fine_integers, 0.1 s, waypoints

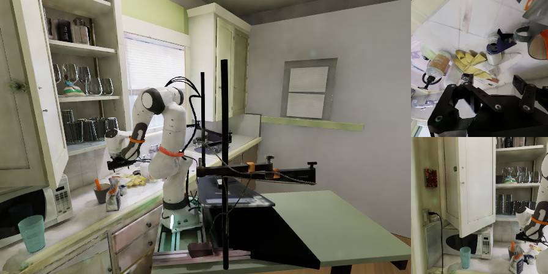R 365 -330 185, 8 -54 -84, 94 32 -12, 84. Camera -94 1001 715, -7 -97 -23, -100 8 0
36511,-33026,18458,15322,22135,-5836,8426

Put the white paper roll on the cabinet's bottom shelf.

38581,-38116,11921,14828,24023,-3709,8461
